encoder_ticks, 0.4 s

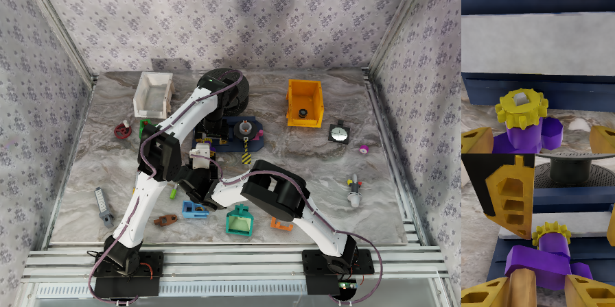R joints 65 133 75 24 60 31, 351 96 46, 96 0 -28, 0 -100 -1, 32. L joints -34 144 137 -88 -4 -31, 395 70 60, -5 13 -99, -2 -99 -12, 57. Camera -161 -6 947, 49 1 -87, -1 -100 -1
2783,3564,2906,2316,2730,2396,32,1666,3690,3603,1044,2004,1695,57

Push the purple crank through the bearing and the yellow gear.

2814,3555,2900,2281,2744,2422,32,1670,3691,3619,1041,1985,1692,57
